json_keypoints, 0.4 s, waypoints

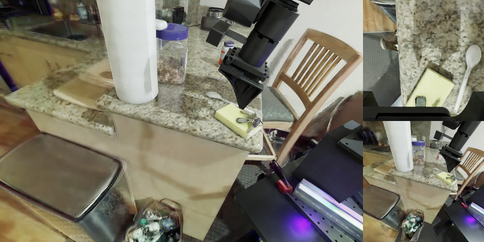R 205 294 87, 20 19 -96, 66 -75 -1, 47. Camera -31 614 328, 64 -39 -67, -47 -88 6
{"arm": {"points": [181.0, 271.6, 203.0, 182.7, 318.9, 87.9, 226.5, 268.9, 87.1]}}

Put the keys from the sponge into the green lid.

{"arm": {"points": [175.3, 286.2, 200.1, 171.1, 333.1, 84.9, 215.4, 283.7, 82.3]}}
